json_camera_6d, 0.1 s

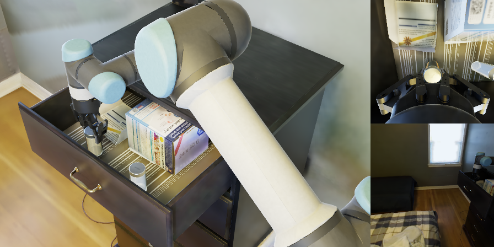R -268 30 1333, 0 74 67, 75 44 -49, 42. Camera 818, 0 -74 -67
{"arm": {"position": [-0.268, 0.030, 1.333], "rotation": [0.656, -0.507, 0.558, 0.754, 0.440, -0.487], "gripper": 0.042}}

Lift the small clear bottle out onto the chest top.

{"arm": {"position": [-0.269, 0.022, 1.325], "rotation": [0.657, -0.507, 0.558, 0.754, 0.442, -0.485], "gripper": 0.024}}
